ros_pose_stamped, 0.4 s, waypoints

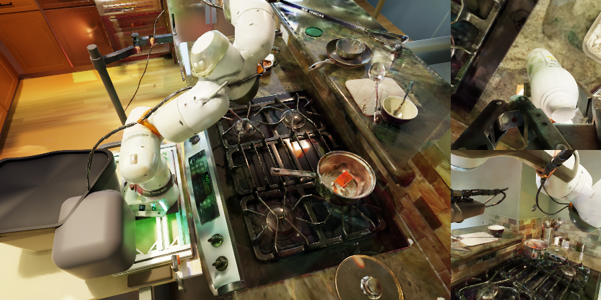R 469 467 462, 2 -3 -100, -56 83 -4, 50. Camera 144 -530 1105, 12 58 -80, 98 -20 0
pose: {position: {x: 0.4689, y: 0.4673, z: 0.4623}, orientation: {x: -0.294, y: 0.955, z: -0.020, w: 0.005}}
gripper: {position: 0.0502}

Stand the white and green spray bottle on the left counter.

pose: {position: {x: 0.4641, y: 0.4987, z: 0.4558}, orientation: {x: -0.270, y: 0.963, z: 0.001, w: -0.001}}
gripper: {position: 0.0106}
